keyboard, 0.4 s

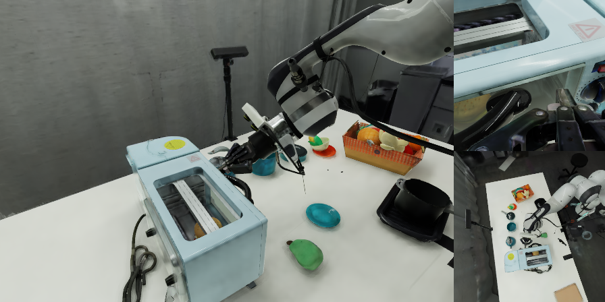R -29 400 559, -84 51 -19, -21 1 98, 1. Camera 571, -1 51 86, 100 2 0

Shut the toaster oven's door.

> x1
